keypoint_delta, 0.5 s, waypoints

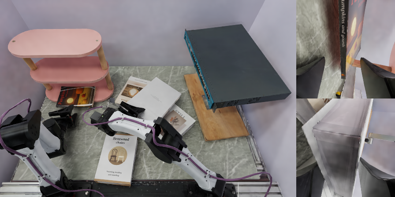R -46 742 426, 46 42 78, 35 -89 28, 50. L -409 800 473, -16 28 95, -1 -96 29, 61. Camera 844, -1 82 57, 100 1 0

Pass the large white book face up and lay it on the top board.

R513424506510480504488515497 L500500500500496501500505499
